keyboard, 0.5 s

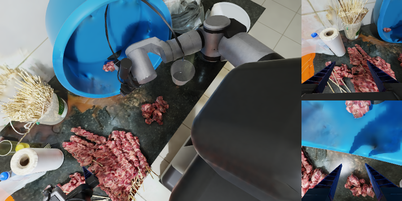R -101 790 288, -27 96 7, 70 14 70, 75. L -290 667 -90, -51 58 63, 80 4 60, 103. Camera 874, -1 96 28, 100 1 0

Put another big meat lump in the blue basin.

R> d121 r4 s53 k3 q11 l14
